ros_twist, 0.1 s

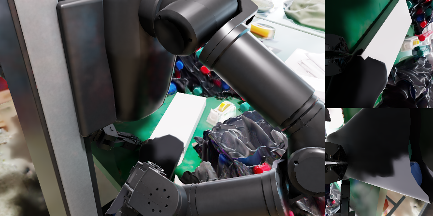R 8 -74 50, 49 58 -65, -41 81 41, 0. L 102 57 20, 77 -34 -54, -40 -92 2, 1. Camera -402 -561 716, 57 59 -57, 72 -70 0

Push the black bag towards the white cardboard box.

right_twist: {linear: {x: 0.001, y: 0.011, z: 0.036}, angular: {x: 0.00, y: 0.00, z: 0.00}}
right_gripper: {position: 0.000}
left_twist: {linear: {x: -0.042, y: -0.021, z: 0.000}, angular: {x: 0.00, y: 0.00, z: 0.00}}
left_gripper: {position: 0.000}
